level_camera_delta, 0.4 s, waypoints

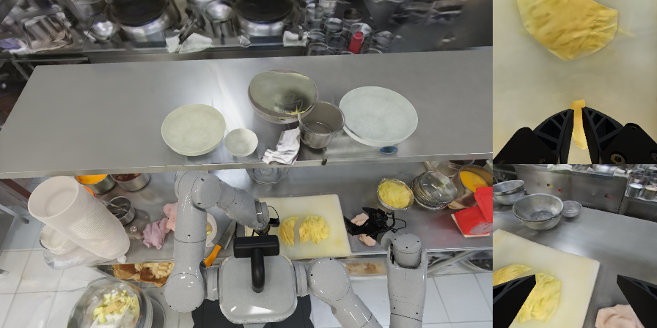R 427 1068 436, -32 57 76, 91 -2 41, 89. L 70 1246 424, 19 98 5, 11 3 -99, 15. Camera 1310, -1 84 54, 100 1 0

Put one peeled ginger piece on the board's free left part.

L499506501500500500527
